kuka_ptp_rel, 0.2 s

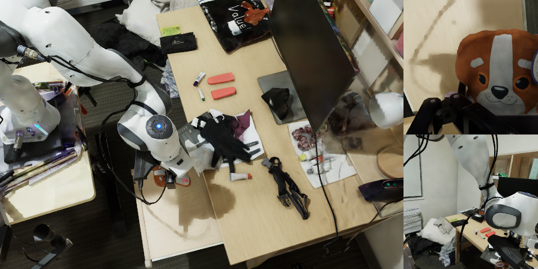R joints -31 26 -10 -125 11 151 -33, 418 -371 114, 1 0 -100, 26 96 0, 80. Camera 400 -790 1202, 13 43 -89, 95 -31 -1

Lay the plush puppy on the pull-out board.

PTP_REL {A1 -2.49, A2 2.94, A3 0.27, A4 2.47, A5 0.79, A6 0.44, A7 -2.71}
GRIP(66.7)
